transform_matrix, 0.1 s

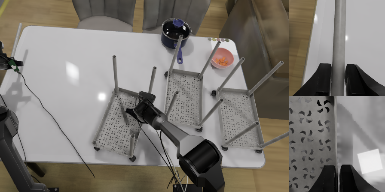R 356 -51 61, 23 -5 -97, -23 -97 0, 2. L 566 573 104, 63 10 -77, 8 -99 -7, 14. Camera -3 -2 919, 48 -4 -88, 5 -100 8
right matrix: 0.945 -0.230 0.232 0.356 -0.224 -0.973 -0.053 -0.051 0.238 -0.001 -0.971 0.061; gripper: 0.002
left matrix: 0.776 0.078 0.626 0.566 0.018 -0.995 0.101 0.573 0.630 -0.067 -0.774 0.104; gripper: 0.014

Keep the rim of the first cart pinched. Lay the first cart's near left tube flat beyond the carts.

right matrix: 0.950 -0.231 0.208 0.354 -0.219 -0.973 -0.076 -0.054 0.220 0.027 -0.975 0.056; gripper: 0.000
left matrix: 0.796 0.082 0.599 0.565 0.037 -0.995 0.087 0.573 0.604 -0.047 -0.796 0.079; gripper: 0.000
